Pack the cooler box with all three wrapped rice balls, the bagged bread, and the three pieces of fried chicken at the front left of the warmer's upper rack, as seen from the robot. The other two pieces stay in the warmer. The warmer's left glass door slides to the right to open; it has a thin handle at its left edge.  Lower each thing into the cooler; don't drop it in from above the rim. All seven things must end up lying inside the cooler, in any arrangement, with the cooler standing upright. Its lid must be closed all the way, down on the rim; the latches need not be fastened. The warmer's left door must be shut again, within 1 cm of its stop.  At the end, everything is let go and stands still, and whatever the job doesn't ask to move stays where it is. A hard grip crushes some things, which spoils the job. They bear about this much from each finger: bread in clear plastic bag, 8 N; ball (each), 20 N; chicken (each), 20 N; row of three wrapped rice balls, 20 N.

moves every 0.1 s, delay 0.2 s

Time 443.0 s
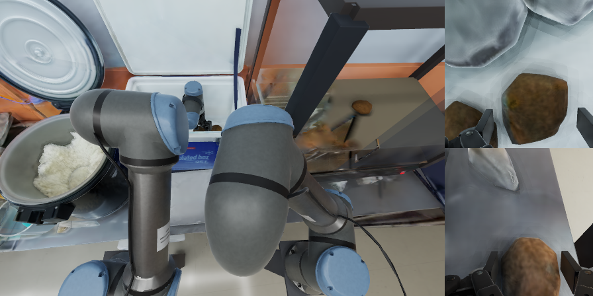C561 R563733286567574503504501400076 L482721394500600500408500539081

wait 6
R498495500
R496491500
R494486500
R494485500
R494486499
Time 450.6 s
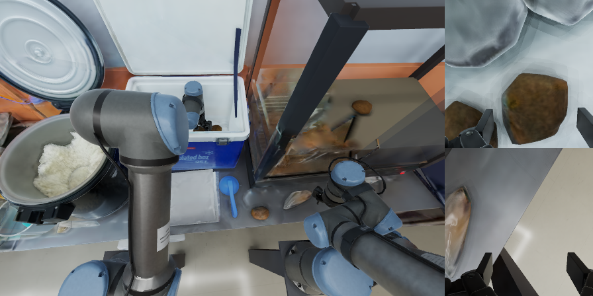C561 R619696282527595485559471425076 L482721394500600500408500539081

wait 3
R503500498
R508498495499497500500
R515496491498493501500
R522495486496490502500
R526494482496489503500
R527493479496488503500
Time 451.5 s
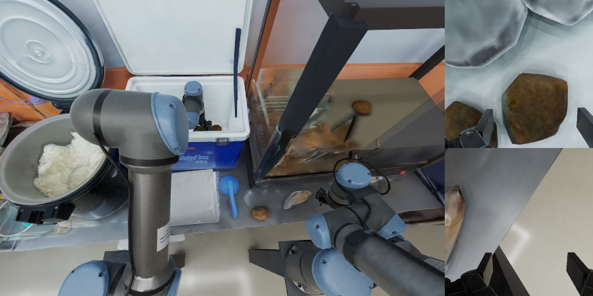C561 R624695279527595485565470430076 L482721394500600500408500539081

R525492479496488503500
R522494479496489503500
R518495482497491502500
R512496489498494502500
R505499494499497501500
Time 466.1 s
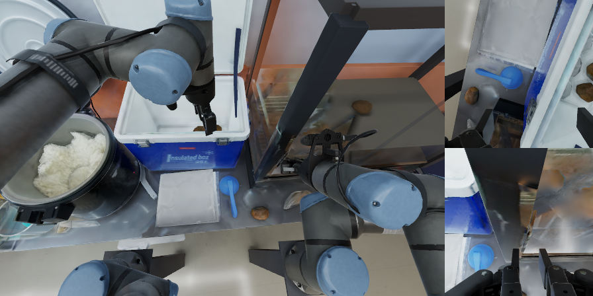C561 R563631308496582557600500508022 L501627325497600495469504595081

L525595398501532515500
L510584401502531514500
L497569413502527512500
L490551432503521510500
L490531457502513506500
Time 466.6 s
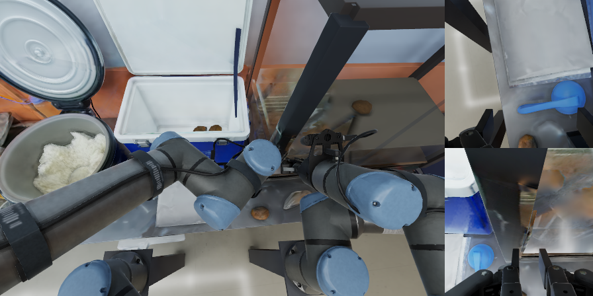C561 R563631308496582557600500508022 L511668282474596504516500599081

L495514481501506503500
L498504495
hold
hold
hold
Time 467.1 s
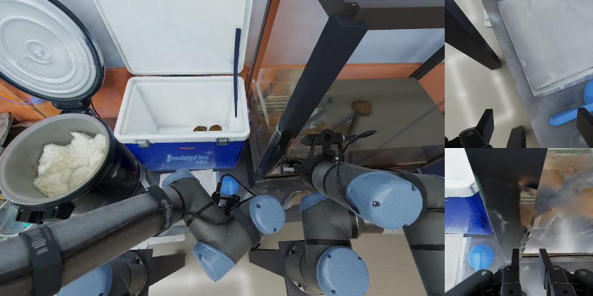C561 R563631308496582557600500508022 L509675271469595509527500596081

hold
L505503502500499499500
L518512507500497496500
L537525514500494492500
L554539520500491488500
L565551523500489486500
L571560523499488484500
L572566522498488484500
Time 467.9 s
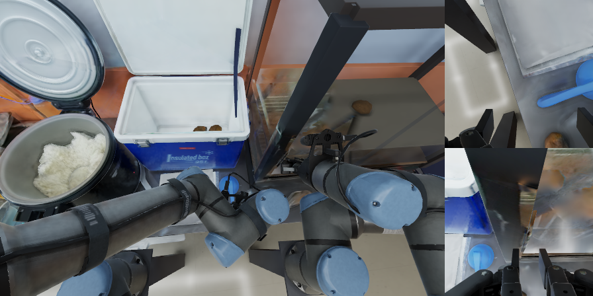C561 R563631308496582557600500508022 L526688277481598506518497598081

L568569518497488484500
L559567514497489485500
L548560509497491487500
L535547506498493489500
L522531503499495493500
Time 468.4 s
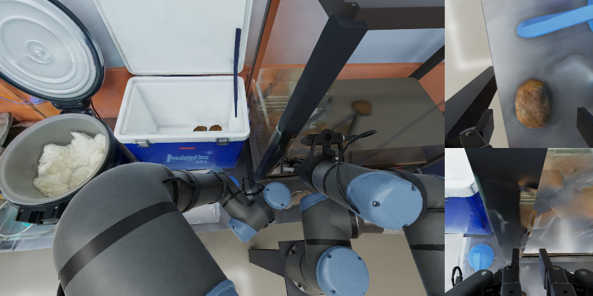C561 R563631308496582557600500508022 L554717285505600501500499600081

L509514501499498497500
L503504500
hold
hold
hold
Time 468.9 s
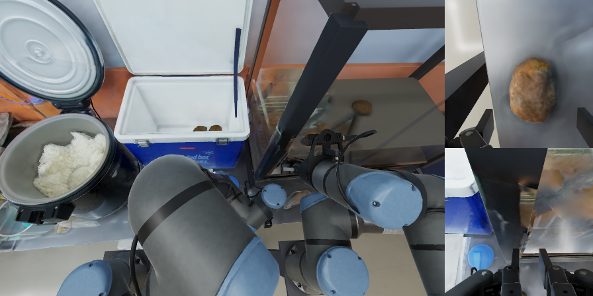C561 R563631308496582557600500508022 L560724285510599500496500600081

L501506501500500500495
L501512501500500500495
L501512501500500500495
L500511501
L501512501
L501516500
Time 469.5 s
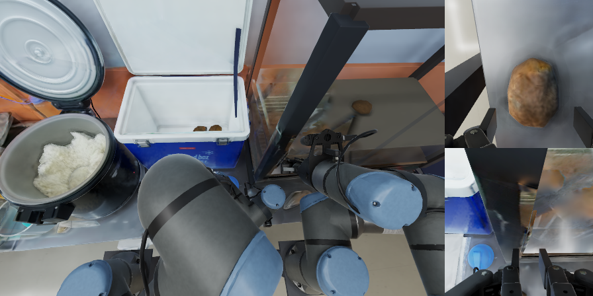C561 R563631308496582557600500508022 L560728286510599500496500600076

L502516500
L501510499
L501508499
L501508499
L501509499
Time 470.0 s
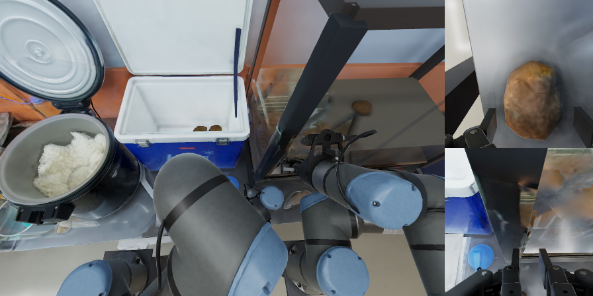C561 R563631308496582557600500508022 L561733286510599500496500600076

L501507499
L500503499500500500472
L500502500500500500472
L500501500500500500475
L499501499500500500492
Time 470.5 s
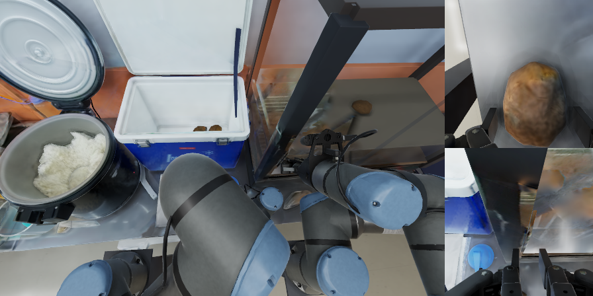C561 R563631308496582557600500508022 L561735286511599500496500600057

L499501499500500500494
L499501499500500500494
L499501499500500500494
hold
hold
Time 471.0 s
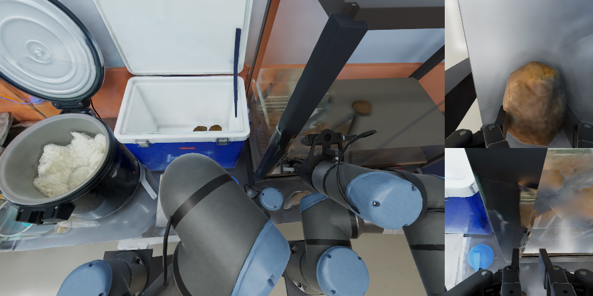C561 R563631308496582557600500508022 L561736286511599501496500600055

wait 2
L500499500
L500497500
L500491500
L500486500
L501482500
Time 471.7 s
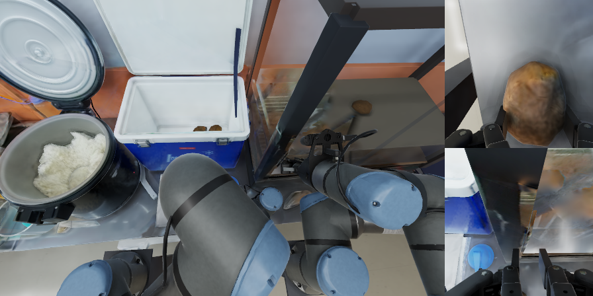C561 R563631308496582557600500508022 L561735286510599500496500600055

L501482500
L501481501
L501484501
L501490501
L501495501
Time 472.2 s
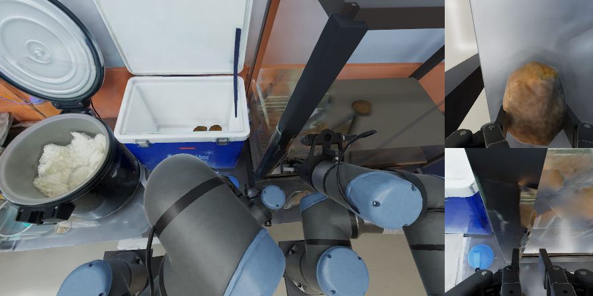C561 R563631308496582557600500508022 L561728286510599500496500600055

L501498501
L501498501
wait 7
L495494499499501501490
L482481495497505502490
L463463489494510504490
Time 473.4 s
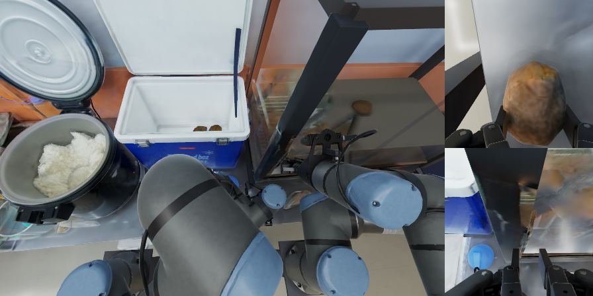C561 R563631308496582557600500508022 L561726286511599500496500600054

L445448480491515505490
L432440470489518505490
L426440460487519503490
L426446453487518501490
L434456452487516500490
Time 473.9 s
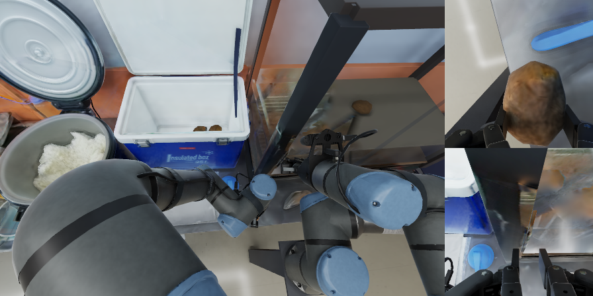C561 R563631308496582557600500508022 L537705276502599485518514597054

L447468457490513500490
L467482471493509500490
L485493486497504500490
L496499496
hold
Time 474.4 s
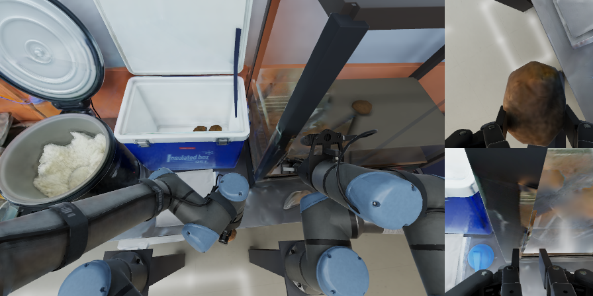C561 R563631308496582557600500508022 L516691261498596472536527589054

hold
L499501499
L499501499
hold
L502496506500499499490
L509484526501495498490
L518464555502491497490
L522443583504486496490
L518424601505483494490
L507409610505480493490
